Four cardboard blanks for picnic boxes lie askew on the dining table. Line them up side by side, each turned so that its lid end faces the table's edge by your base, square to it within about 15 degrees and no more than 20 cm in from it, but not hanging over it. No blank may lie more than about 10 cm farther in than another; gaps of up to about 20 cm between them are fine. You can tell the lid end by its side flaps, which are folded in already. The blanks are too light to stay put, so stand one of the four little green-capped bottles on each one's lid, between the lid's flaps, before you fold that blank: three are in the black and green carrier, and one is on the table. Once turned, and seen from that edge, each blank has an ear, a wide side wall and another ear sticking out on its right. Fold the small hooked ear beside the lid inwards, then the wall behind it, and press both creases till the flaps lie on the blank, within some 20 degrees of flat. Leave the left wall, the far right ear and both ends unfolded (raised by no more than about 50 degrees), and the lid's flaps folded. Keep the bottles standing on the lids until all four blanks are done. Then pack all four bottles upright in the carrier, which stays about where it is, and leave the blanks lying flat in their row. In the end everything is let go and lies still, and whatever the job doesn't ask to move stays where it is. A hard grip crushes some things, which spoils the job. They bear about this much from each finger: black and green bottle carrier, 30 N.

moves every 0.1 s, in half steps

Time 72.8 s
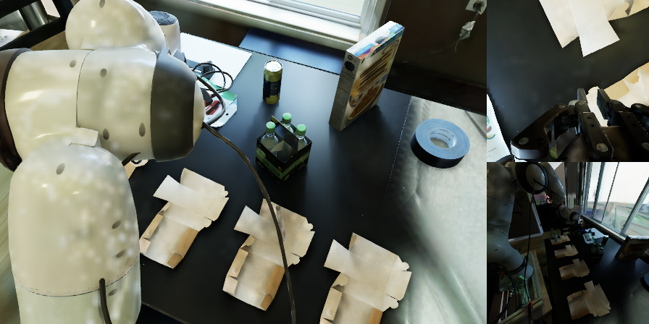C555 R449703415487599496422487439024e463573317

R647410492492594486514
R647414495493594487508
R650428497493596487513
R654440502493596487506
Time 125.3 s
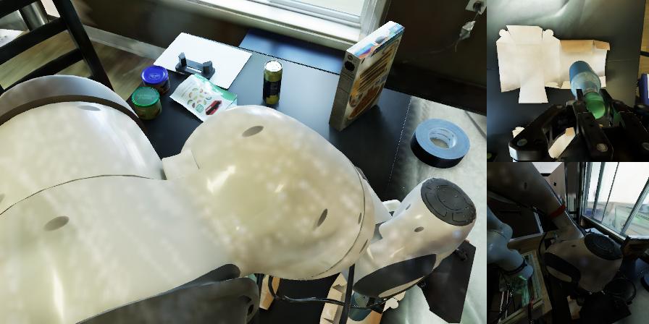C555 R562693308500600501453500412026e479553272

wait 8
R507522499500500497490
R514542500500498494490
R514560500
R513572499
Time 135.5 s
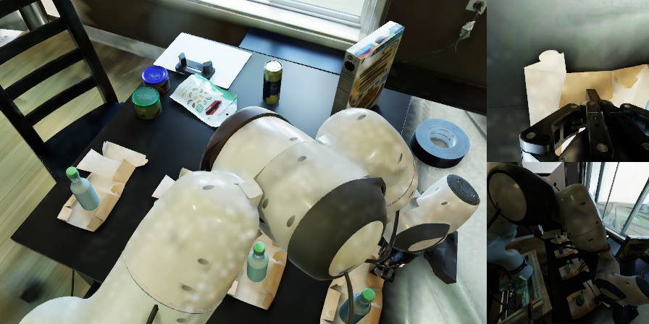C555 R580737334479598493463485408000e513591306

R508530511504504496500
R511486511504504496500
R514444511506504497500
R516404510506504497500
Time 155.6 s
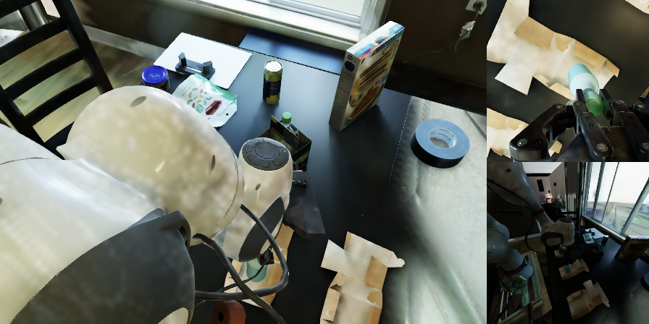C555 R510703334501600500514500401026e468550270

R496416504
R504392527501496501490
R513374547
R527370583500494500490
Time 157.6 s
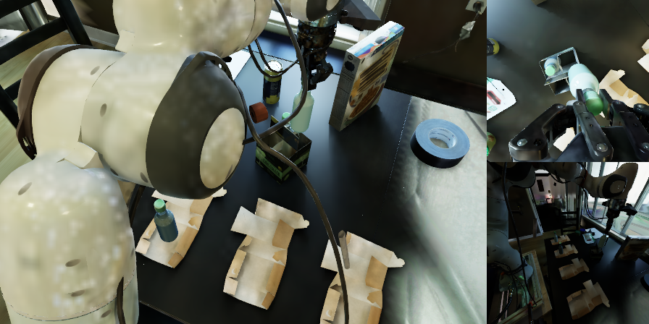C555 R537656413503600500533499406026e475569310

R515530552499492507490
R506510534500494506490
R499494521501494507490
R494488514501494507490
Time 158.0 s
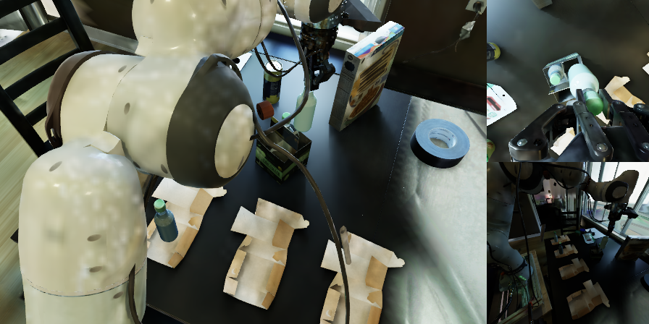C555 R539660417503600499535498406026e477574315

R493488510501496507490
R493492510501496507490
R491494508501496507490
R496496507500496506490
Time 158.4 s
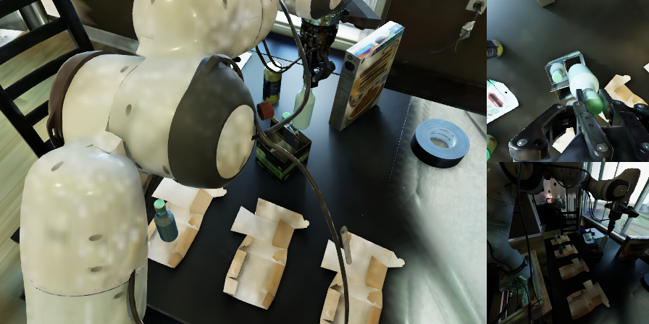C555 R538659418501600500536500407026e477574315

R497498506
R500502503
R500502503
hold
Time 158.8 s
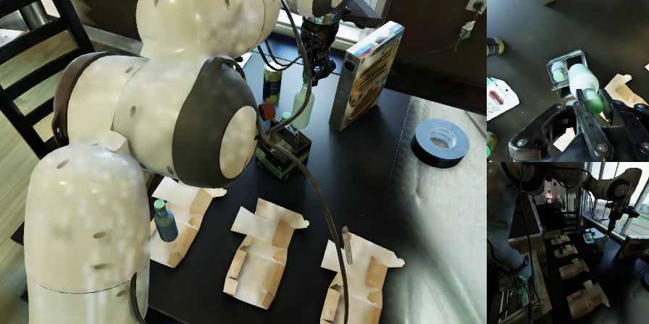C555 R538659419500600500537500407026e478575316

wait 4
R504500499
R508502497500500497490
R508524497
R507546499
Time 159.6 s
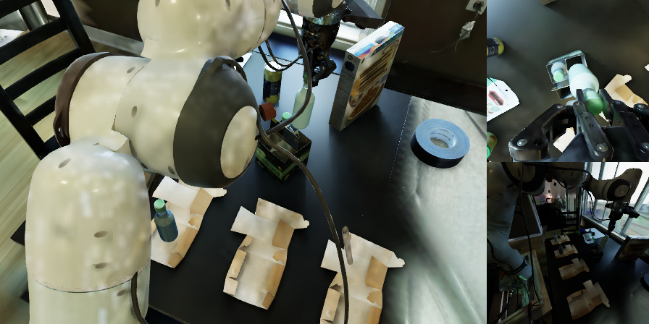C555 R539660419500600499537500407026e478576317

R503568497
R500580497
R499580496
R496574496
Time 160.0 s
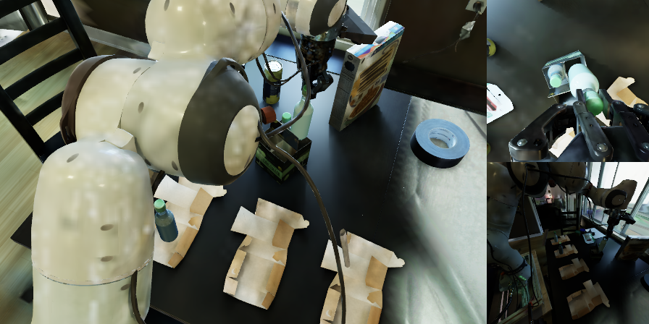C555 R539669418500600498536498407026e479578318

R497564497506500497490
R497558497506500497490
R497558497506500497490
R497560497
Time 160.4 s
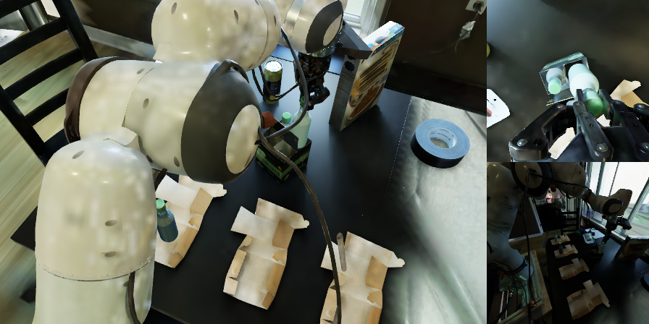C555 R539679418500600498536498407026e479580320

R499574499
R499588499
R499594499
R500596500
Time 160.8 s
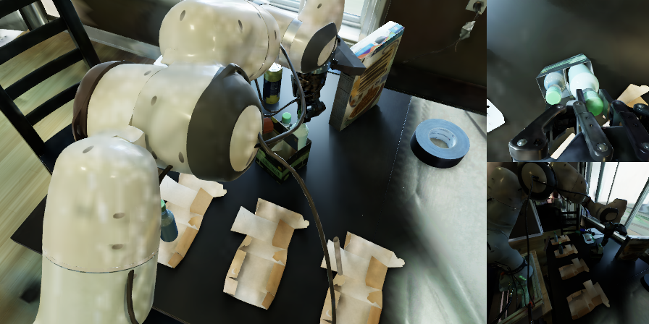C555 R538691418501600499536499407026e479583322

R500586500
R500576500
R501556499
R501540499
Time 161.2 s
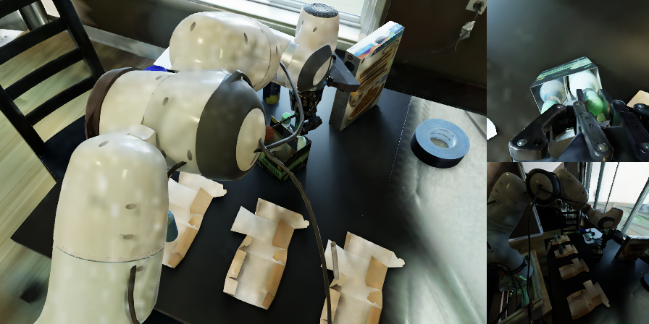C555 R538701418501600498536498407026e480588325

R500522497
R499510499
R499504499
R499504499
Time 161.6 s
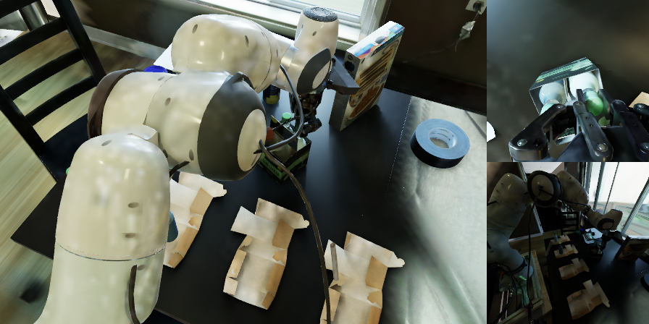C555 R538703418501600499536498407026e481589326

R499504499
R499504496
R497504494
R497504494
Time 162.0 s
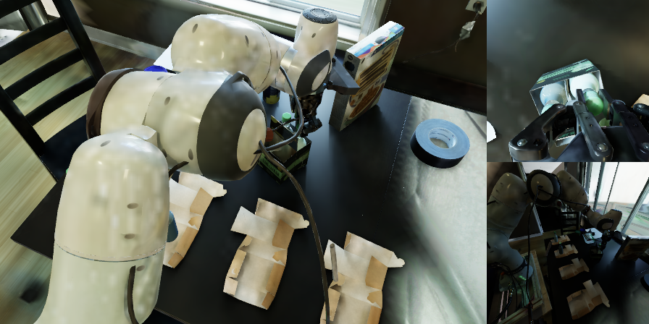C555 R539703418501600500536500407026e481588325

R496504496
R497504497
R497504497
R497504497
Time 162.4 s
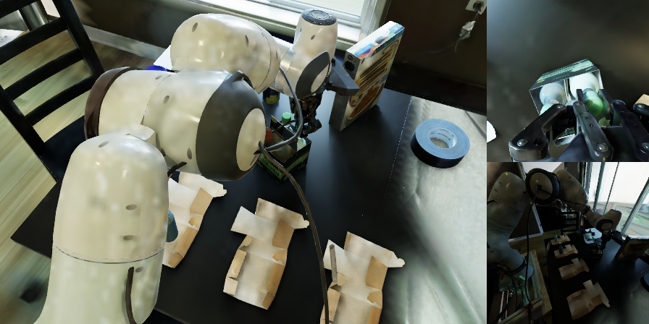C555 R539703418502600501536500407026e480587325

R499504499
hold
R499502499497500500518
R499502499497500500518
R499502499497500500518
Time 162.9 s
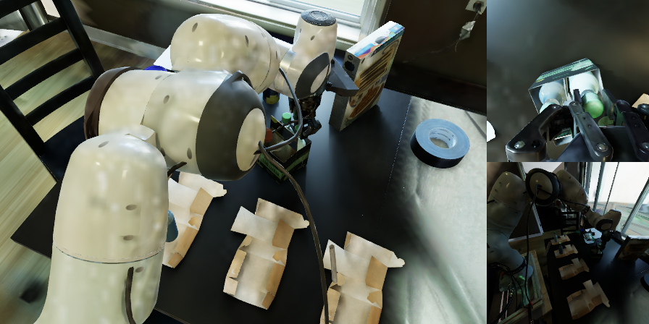C555 R538704417501600501536500407038e480587325

R500500500497500500510
R503472503
R504444504
R497422500
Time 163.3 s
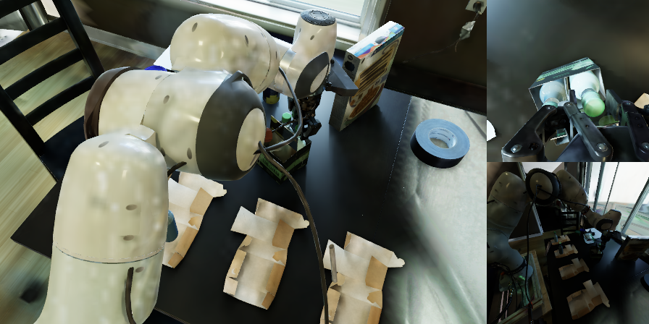C555 R538703418501600501537500407043e480586324

R490406490
R455412460
R420424433
R376454398
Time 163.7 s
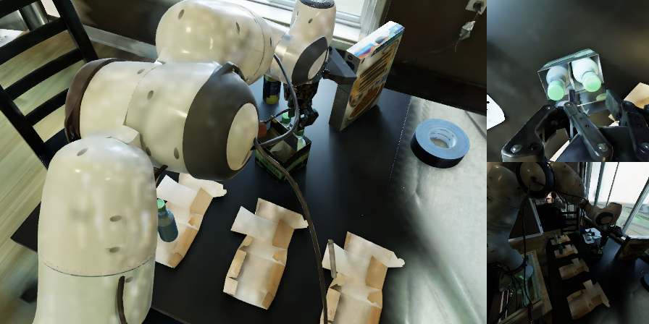C555 R534694417500600502537502407043e478581321

R348474375494502497500
R339484364499504496500
R340486360499506496500
R348484358500506494500
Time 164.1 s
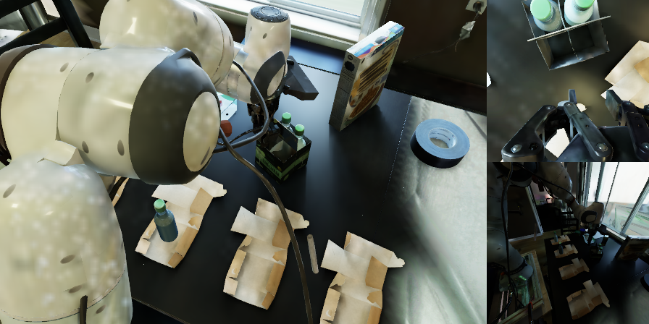C555 R508693401499600499538500408043e468566309

R353480361501506496500
R355478365501506496500
R355478368503506497500
R355478374504504496500
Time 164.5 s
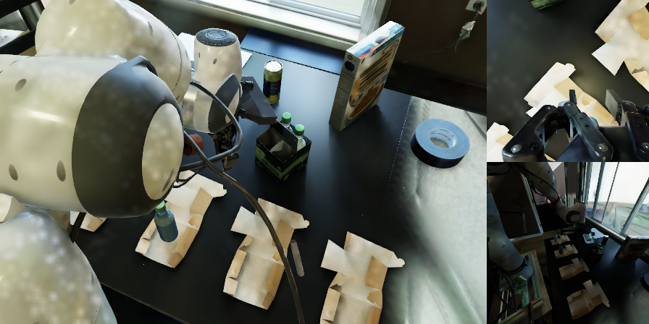C555 R485694384499600498537498407043e462557294

R355478377504504496500
R355480379506504497500
R356480384506506497500
R372480396506506497500
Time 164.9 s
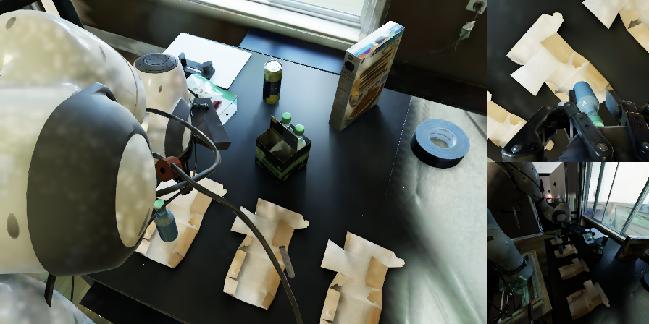C555 R462694367499600497537498407043e459552280

R388480408506506497500
R434480442506504497500
R473482470506504497500
R500484492506504497500
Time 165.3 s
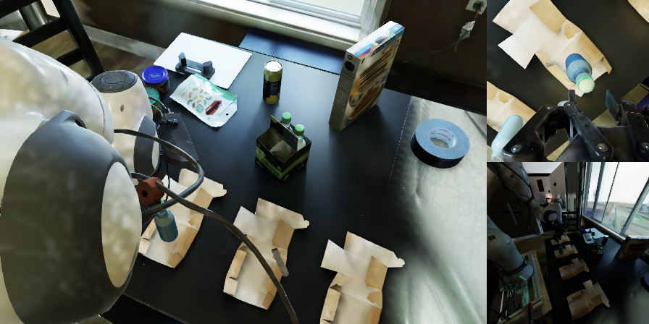C555 R450693358499600497537498407043e458550272

R510486501506506497500
R510488504506506497500
R511488503506506497500
R511488503506504497500
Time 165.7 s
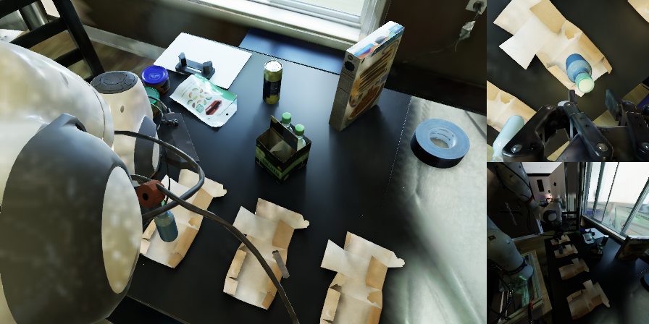C555 R450692358499600498537499407043e459550271

R510488501504504496500
R506490500
R500494500
hold
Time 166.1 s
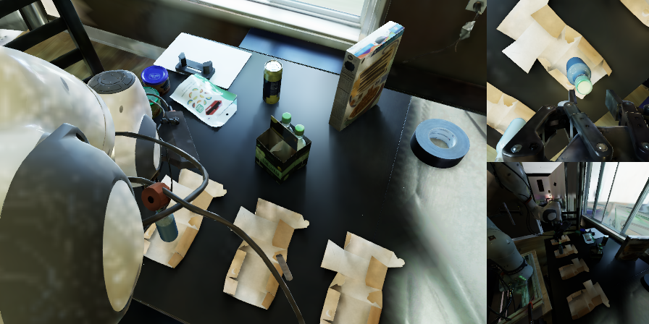C555 R452691358500600500535500406043e459549269

hold
hold
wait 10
R503530511501500501500
R506558520
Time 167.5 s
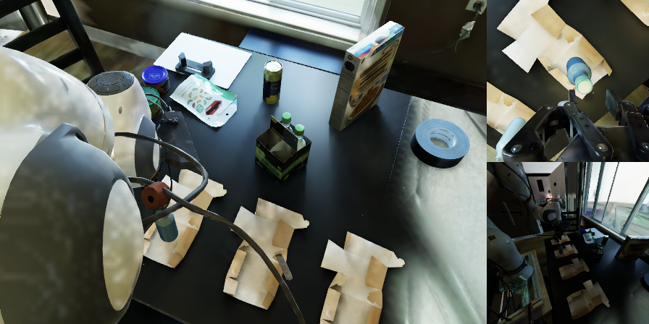C555 R452691358500600501535500406043e459550269

R504574518
R504580513
R503564508
R500544508
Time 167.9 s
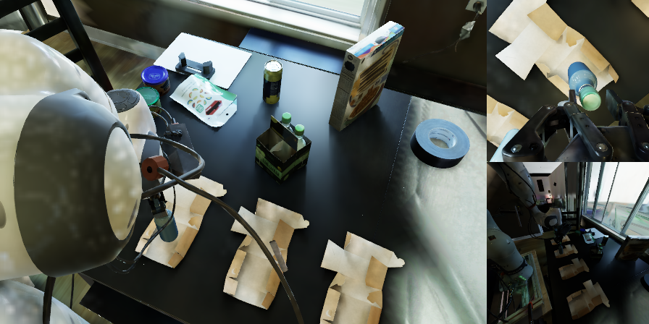C555 R452702359502600501534500406043e457552280

R500520511
R499506513
R499496513501496504460
R499494510501496504460
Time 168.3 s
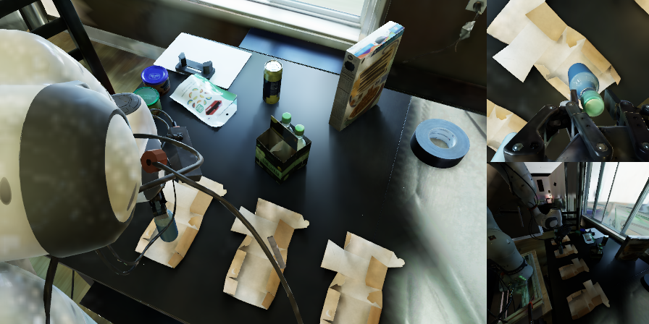C555 R452704359502600500534500406040e456552283

R499496504500496503460
R499496499499496504471
R499476499499498504474
R499454499499498504474
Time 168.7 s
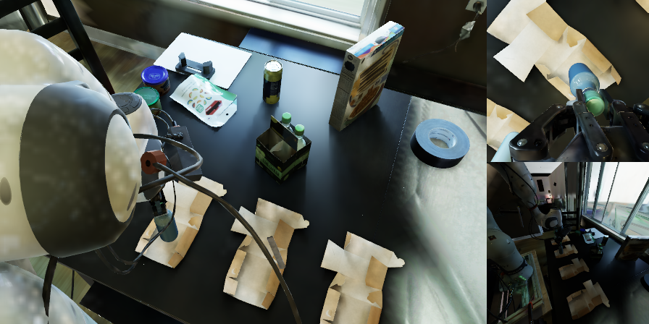C555 R452704360501600500534500406026e456552282

R501426501500498503474
R503402503
R528374523
R554358540
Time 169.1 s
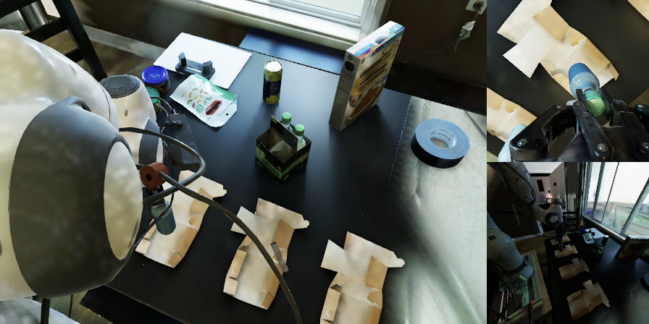C555 R453694362500600500533500406026e458551275

R590354565
R616358582
R631366592499494499490
R633372596496494499490
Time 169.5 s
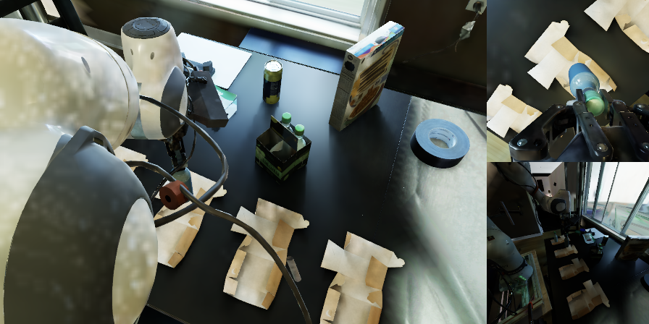C555 R467674374499600502533502406026e462550270

R630378599496492499490
R624382605496492499490
R623398609496494499490
R621410613494494500490
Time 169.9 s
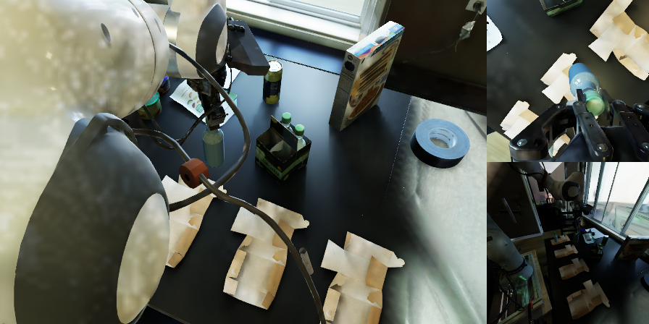C555 R486656388501600503534502406026e463551276

R624442619493494501490
R628466626493494504490
R627494628493494504490
R624512625494496503490
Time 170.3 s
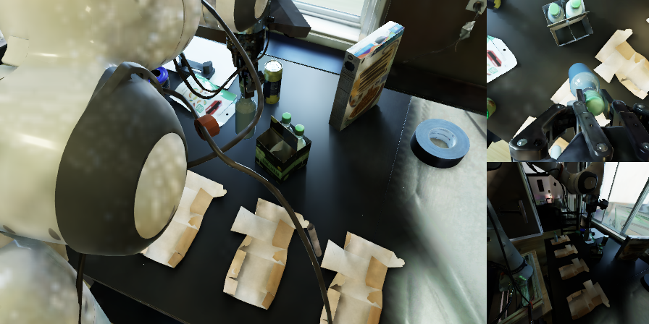C555 R502650401502600502534502406026e464555289

R603534606494494503490e515580646
R583548589496494504490e517580624
R552542564496494504490
R531526545496494504490
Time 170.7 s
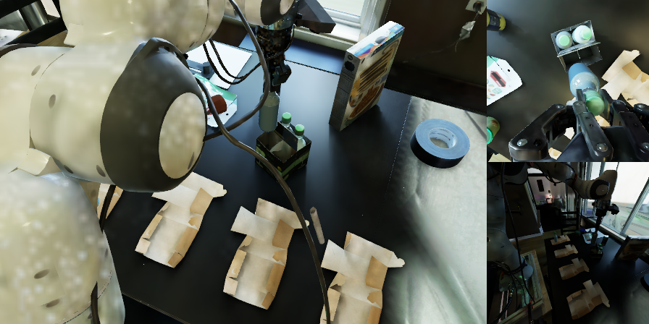C555 R517659415502600500534500406026e466565307

R513506527499494504490
R506490517500496506490
R504482507501496507490
R503480503501496507490
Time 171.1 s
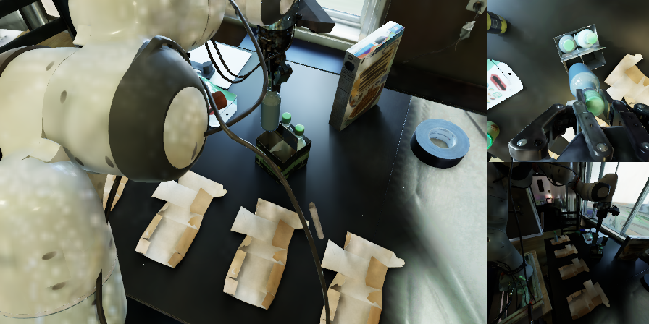C555 R517661417503600500535499406026e466568311

R503482500500496508490
R503484500499496507490
R503488500500498506490
R504492501
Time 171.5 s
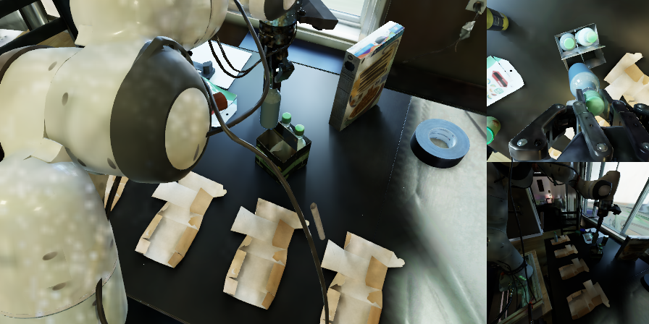C555 R517659417501600500536500407026e467568311

hold
hold
R499504501
R499504501
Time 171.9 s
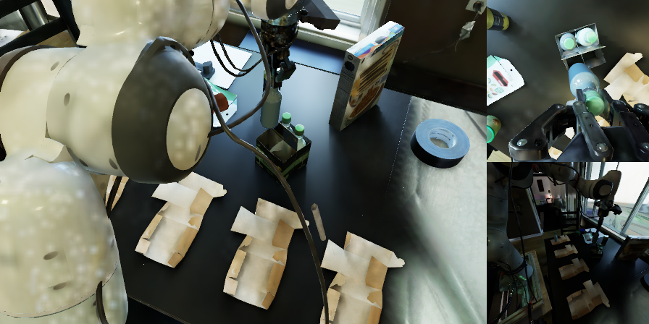C555 R518658417500600500536500407026e467568311

hold
hold
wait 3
R504524504
R507548507501502496490
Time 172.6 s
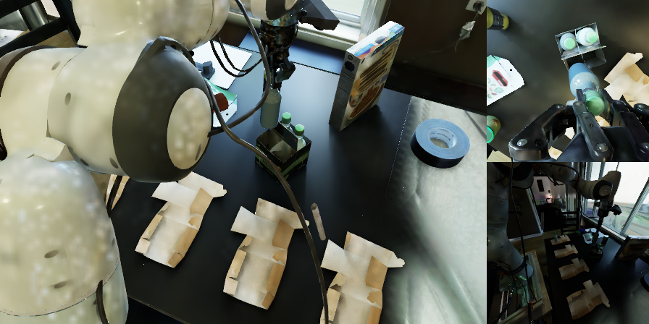C555 R518659417500600500536500407026e467569312

R510568510
R513580513
R510580510
R510574507
